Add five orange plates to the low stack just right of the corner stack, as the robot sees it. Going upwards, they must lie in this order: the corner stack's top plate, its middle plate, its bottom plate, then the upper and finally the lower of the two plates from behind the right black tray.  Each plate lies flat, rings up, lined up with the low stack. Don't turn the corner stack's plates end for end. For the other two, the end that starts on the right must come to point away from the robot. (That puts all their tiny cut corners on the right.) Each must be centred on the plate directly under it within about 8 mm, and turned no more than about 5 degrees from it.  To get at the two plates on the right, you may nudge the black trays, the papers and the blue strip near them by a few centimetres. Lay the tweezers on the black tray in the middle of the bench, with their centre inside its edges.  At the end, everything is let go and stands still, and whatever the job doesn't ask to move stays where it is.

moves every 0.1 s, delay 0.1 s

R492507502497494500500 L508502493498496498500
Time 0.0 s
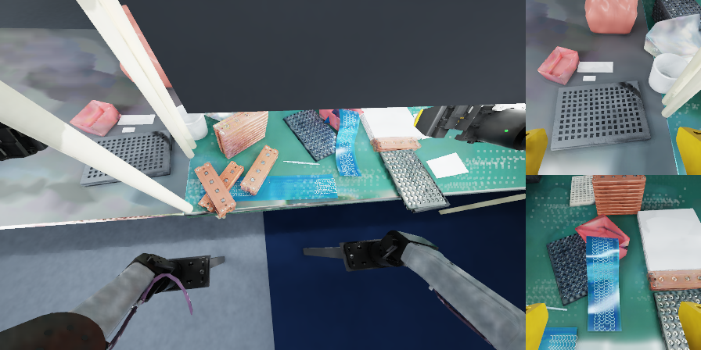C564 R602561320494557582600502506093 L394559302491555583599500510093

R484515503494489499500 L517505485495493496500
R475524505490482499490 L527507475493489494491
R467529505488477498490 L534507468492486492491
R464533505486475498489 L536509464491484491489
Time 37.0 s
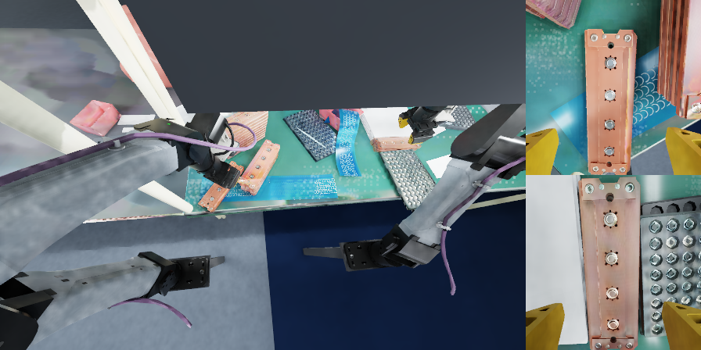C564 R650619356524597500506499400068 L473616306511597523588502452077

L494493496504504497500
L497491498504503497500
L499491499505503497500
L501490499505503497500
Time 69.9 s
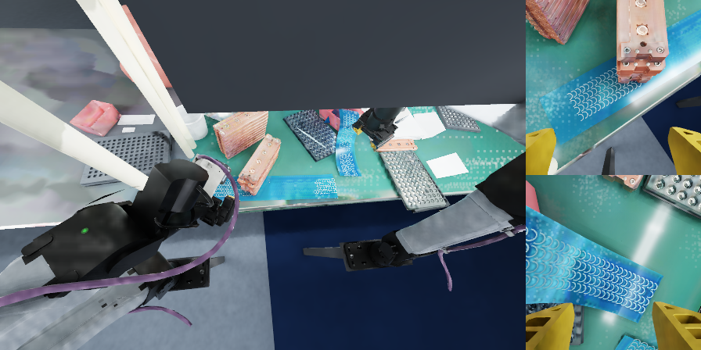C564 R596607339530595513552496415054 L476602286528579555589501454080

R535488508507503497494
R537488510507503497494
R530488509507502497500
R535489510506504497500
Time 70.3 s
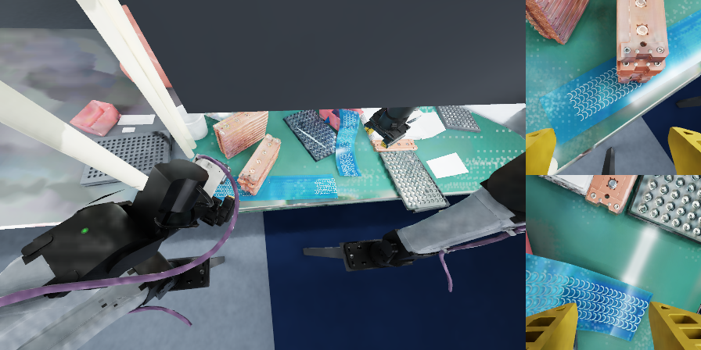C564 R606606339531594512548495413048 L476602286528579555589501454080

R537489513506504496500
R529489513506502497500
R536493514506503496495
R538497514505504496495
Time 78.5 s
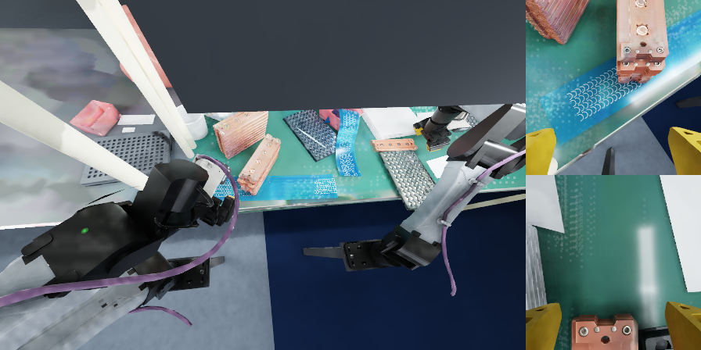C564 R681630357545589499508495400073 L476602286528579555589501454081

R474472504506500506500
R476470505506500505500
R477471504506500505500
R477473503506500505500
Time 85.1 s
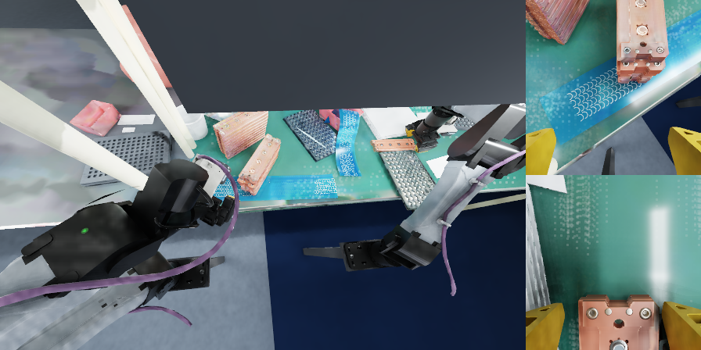C564 R675635359537593505509502400068 L476602286528579555589501454081

R499506495
R499506495
R499506494
R499506495
R499506495
R499506494
R499506495
R499506495
R499506494
R499506495
R499506495
R499506494
R499506495
R499506495
R499506495
R499506495
R499505495
R499505495
R499505495
R499505495
R499505495
R499505495
R499505495
R499505495
R499505495
R499505495
R499505495
R499505495
R499505495
R499507494
R499509493
R499510493
R499511491
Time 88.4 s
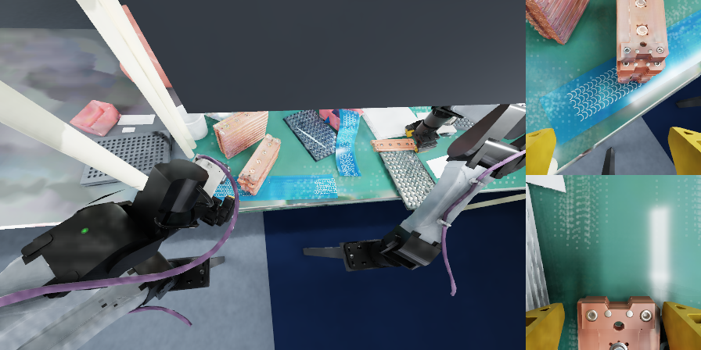C564 R675636359536593505509502400068 L476602286528579555589501454081

R498510491497500501500
R498510491497500501500
R498510491496501501500
R498510491496501501500
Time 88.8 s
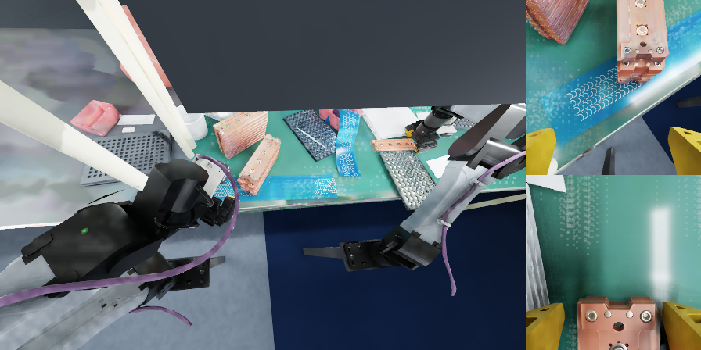C564 R675636359537593506509502400068 L476602286528579555589501454081

R498510491496501501500
R499510492497501501500
R499510492497501501500
R499510492496501501500
R498510491496501501500
R499510491496501501500
R499510492497501501500
R499510492497501501500
R499510492496501501500
R498503492496501501500
R499496493496501501500
R500495494497501501500
R499495494497501501500
R499495494
R499496494
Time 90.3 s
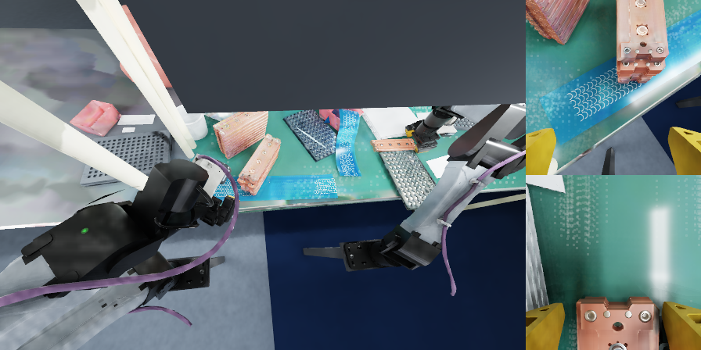C564 R675636359536593505509502400068 L476602286528579555589501454081

R499498494
R499500495
R499502495
R498503495
R498504496
R498505496
R498505496
R498505496
R498505496
R498505496
R498505496
R498505496
R498505496
R498504496
R498504496
R498504496
R498504496
R498504497
R498504496
R498505497498500500492
R498507498498500500492
R498506497498500500495
R497506497
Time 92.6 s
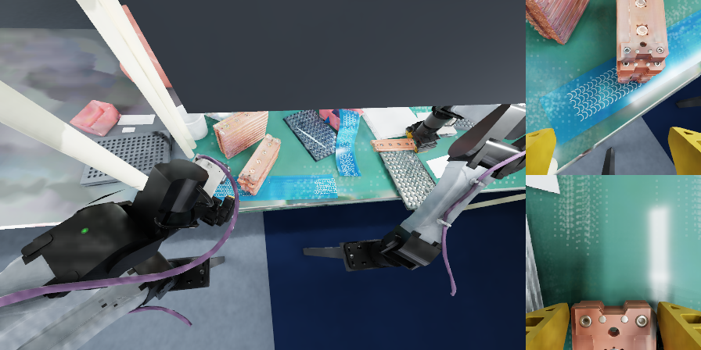C564 R676636358537593504508502400061 L476602286528579555589501454081

R497505497498500500460
R497505497498500500460
R497505497498500500460
R497505497498500500460
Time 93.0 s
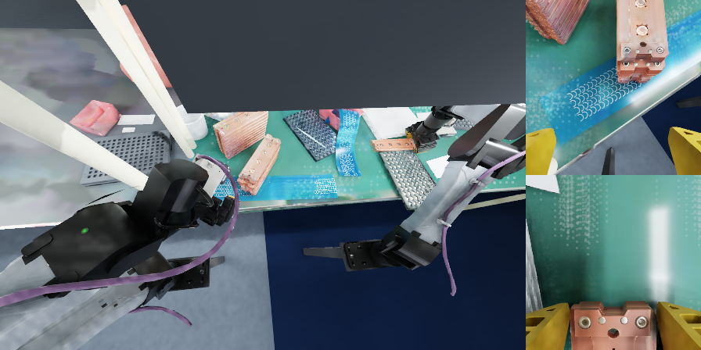C564 R676637358537593505508502400060 L476602286528579555589501454081

R497504497498500500460
R497493497
R497481497
R498468491
R498455485
R497445477
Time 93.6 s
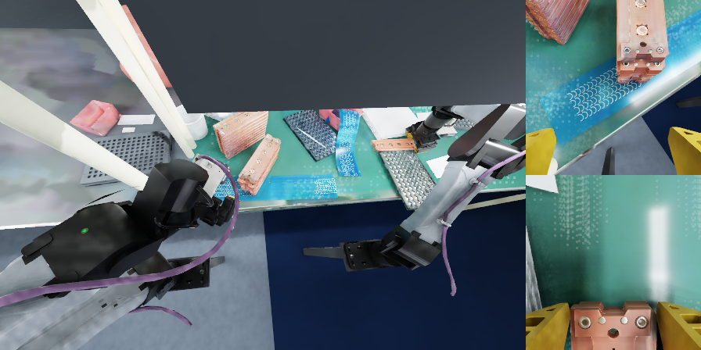C564 R676637358536593504508501400060 L476602286528579555589501454081

R496434470
R497435474
R489427482503497498490
R491430497507497495490
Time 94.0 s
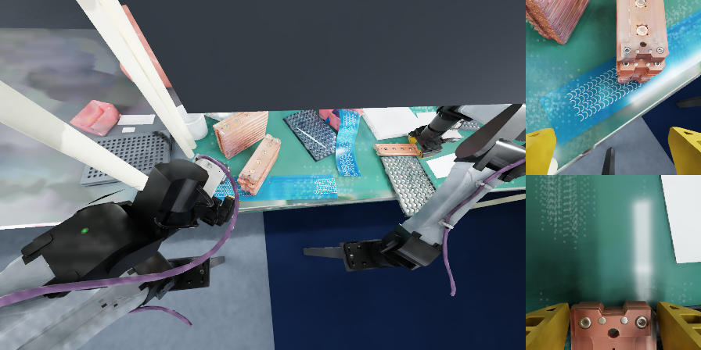C564 R675635349532595495507493401060 L476602286528579555589501454081

R483423501509495494490
R488427506510496494490
R478426511511494493490
R481433515511494493490
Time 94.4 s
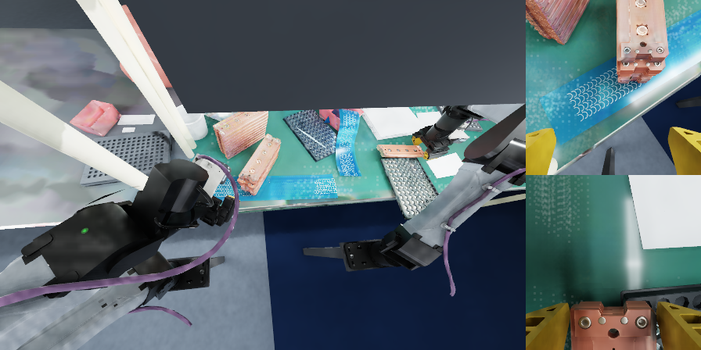C564 R672630344530595493508490401060 L476602286528579555589501454081

R470432517511492494490
R464430519511492494490
R472433515511493494490
R468431515512493494490
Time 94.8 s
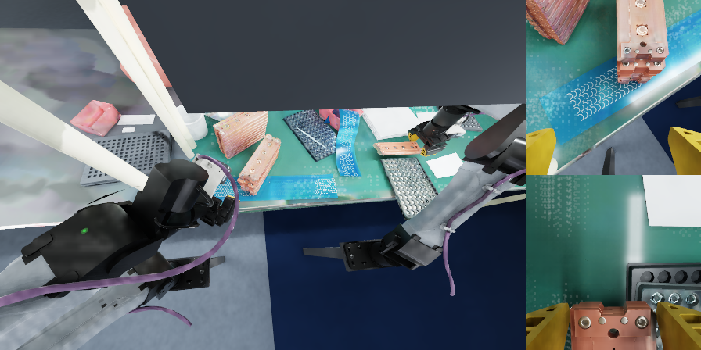C564 R664626346530595495515490402060 L476602286528579555589501454081

R466431514512493494490
R473436511512495494490
R467434513512495494490
R463434512512495494490
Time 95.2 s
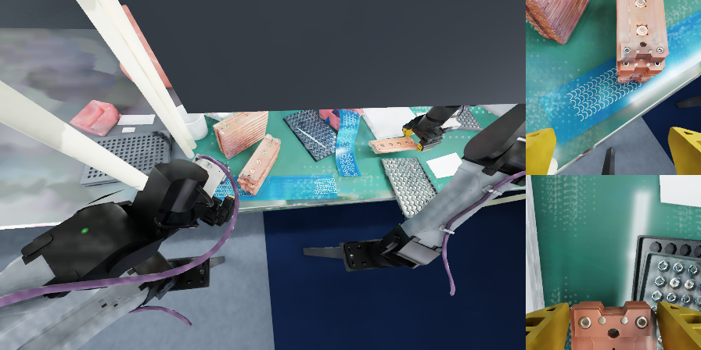C564 R656621348531595497522490403060 L476602286528579555589501454081

R457432511512494495490
R467436509512495495490
R466437507512495495490
R465439505512496495490
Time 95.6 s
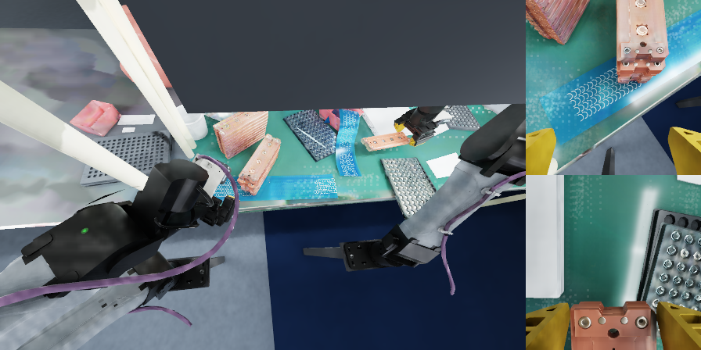C564 R646617351531595499528490404060 L476602286528579555589501454081

R458439504512495496490
R451439505513493496490
R449440504513493496490
R450442502513493496490
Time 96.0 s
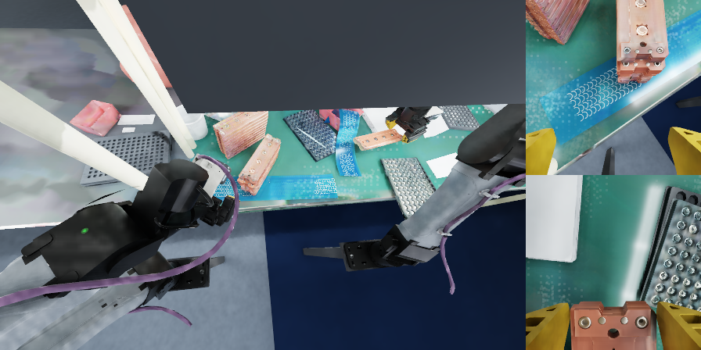C564 R633613352531595502535490407060 L476602286528579555589501454081

R452445500513494497490
R453448498513494497490
R453450497513494498490
R453451497513494498490
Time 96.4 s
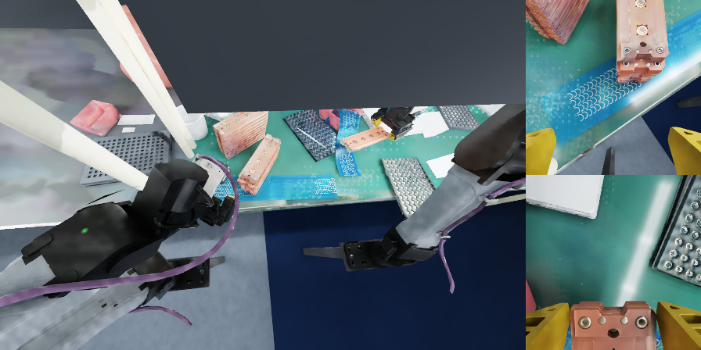C564 R620611352531595504543490410060 L476602286528579555589501454081

R453451497513494498490
R453452496513494498490
R453453495513494499490
R453453495513494500490
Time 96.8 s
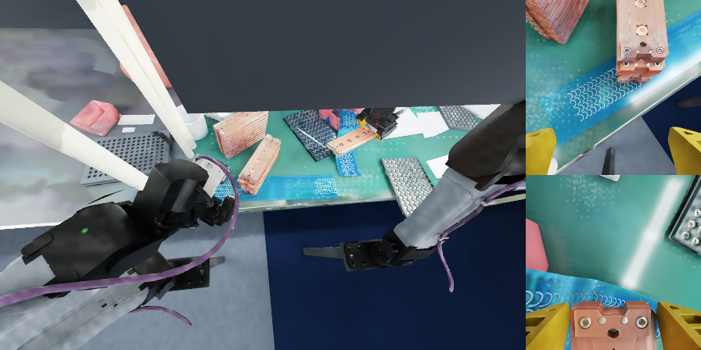C564 R604611351531595507551489415060 L476602286528579555589501454081

R453453495513494500490
R453453495513494501490
R453453494513494501490
R453453495513494502490
